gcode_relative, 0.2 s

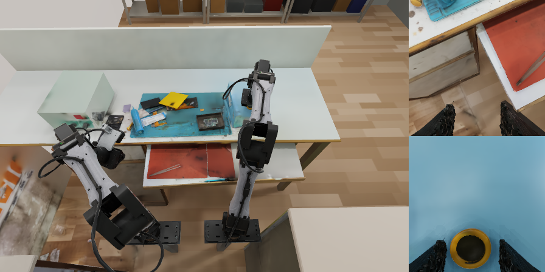R 496 -264 147, 37 -7 -93, -20 -98 -1, 45. L 242 268 173, 45 -21 -87, -42 -91 0, 39. Camera -125 -43 877, 53 -1 -85, -2 -100 0

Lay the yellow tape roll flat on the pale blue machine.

T1 G91 G1 X-5.8 Y-1.2 Z22.4 A-0.1 B-0.5 C0.0 S45.8
T2 G91 G1 X0.0 Y0.0 Z0.0 A0.0 B0.0 C0.0 S40.0
